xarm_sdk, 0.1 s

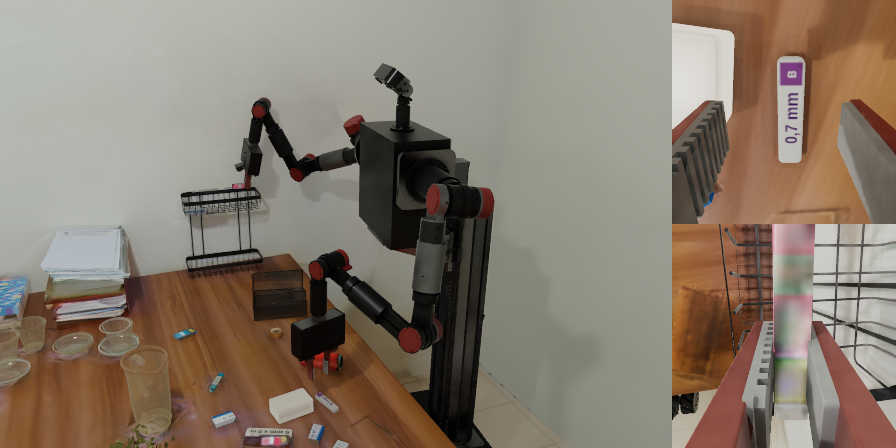R 421 -621 352, 18 -18 -97, 5 -98 19, 10. L 357 259 86, 1 0 -100, -92 -39 0, 42. Base. Head -6 51. Camera 658 1541 978, -25 -91 -34, -97 26 0
right.set_servo_cartesian([420.7, -621.2, 352.0, 168.8, -9.4, 4.9])
right.set_gripper_position(127)
left.set_servo_cartesian([357.0, 259.4, 86.0, -179.8, -0.4, -67.0])
left.set_gripper_position(506)
base.move(0.0, 0.0, 0.0)
head.move(-6.0, 51.0)

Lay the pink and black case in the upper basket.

right.set_servo_cartesian([421.8, -622.4, 347.9, 168.6, -9.6, 5.1])
right.set_gripper_position(0)
left.set_servo_cartesian([357.9, 258.2, 83.3, -179.6, -1.0, -67.1])
left.set_gripper_position(509)
head.move(-6.0, 50.9)
